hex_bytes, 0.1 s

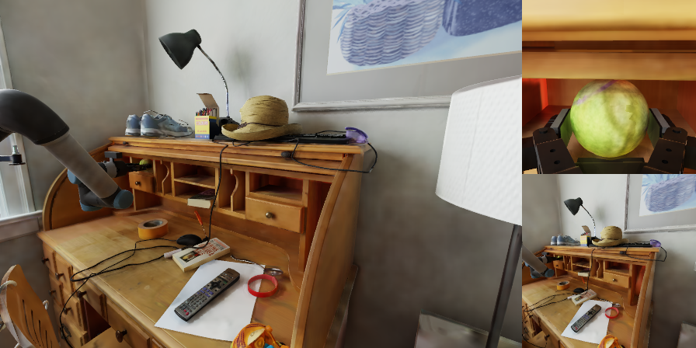R -592 164 1077, 46 0 89, 89 0 -46, 59. Camera 444, 0 18 98, 100 -1 0

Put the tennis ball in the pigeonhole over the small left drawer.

80280082C800800800C52
